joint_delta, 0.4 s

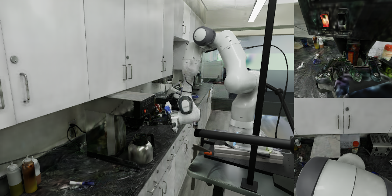R joints -27 34 21 -148 150 106 -11, 548 86 279, 91 38 -17, 38 -92 0, 50. Camera -89 1089 699, 52 -83 -22, -85 -53 0

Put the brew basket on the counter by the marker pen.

R500500500500498500503460
